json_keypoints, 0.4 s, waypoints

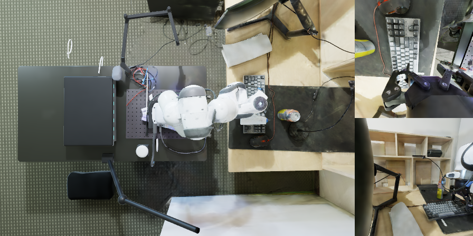R 394 45 111, 0 -1 -100, -100 -1 0, 88. Camera 4 -25 1945, 0 0 -100, 100 1 0
{"arm": {"points": [394.4, 46.1, 230.9, 448.2, 45.4, 110.9, 340.4, 44.0, 111.0]}}

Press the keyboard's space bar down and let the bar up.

{"arm": {"points": [387.0, 48.0, 242.0, 441.7, 47.6, 122.3, 333.9, 48.4, 121.6]}}
